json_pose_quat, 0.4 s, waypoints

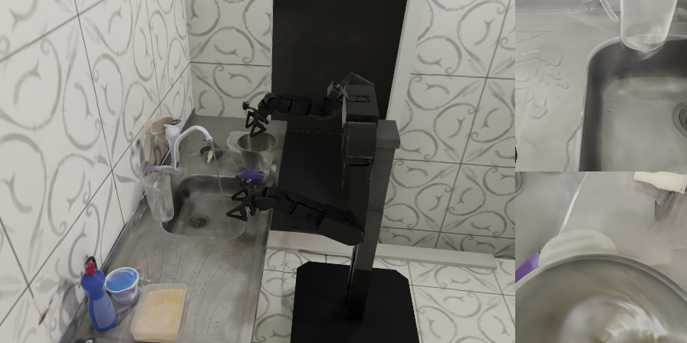R 452 -261 196, 55 27 -79, 36 -93 -7, 99. L 446 233 138, 93 1 -36, 0 -100 -2, 99. Camera 161 1562 1226, 11 -82 -56, -99 -14 0
{"right": {"position": [0.452, -0.261, 0.196], "rotation": [0.089, -0.932, -0.162, -0.310], "gripper": 0.099}, "left": {"position": [0.446, 0.233, 0.138], "rotation": [0.008, -0.824, 0.007, -0.566], "gripper": 0.099}}

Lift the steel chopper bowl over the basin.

{"right": {"position": [0.461, -0.346, 0.187], "rotation": [0.178, -0.883, -0.355, -0.252]}, "left": {"gripper": 0.100}}
